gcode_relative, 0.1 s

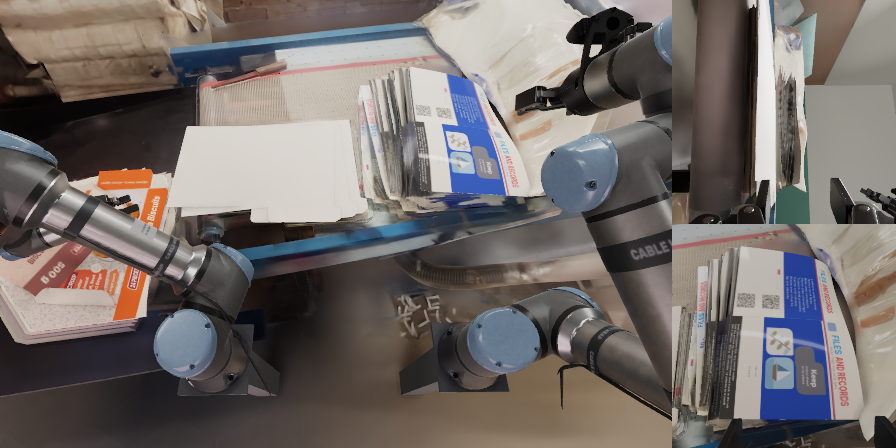R 374 -374 444, 53 -2 -85, -3 -100 1, 88. L 405 589 71, 43 -90 0, 0 0 100, 45. Camera -130 19 941, 47 -1 -88, -1 -100 0

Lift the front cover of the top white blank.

T1 G91 G1 X-2.0 Y16.3 Z-8.4 A-2.4 B-1.4 C2.6 S80.6
T2 G91 G1 X6.2 Y-12.3 Z-7.6 A0.0 B0.0 C0.0 S43.2
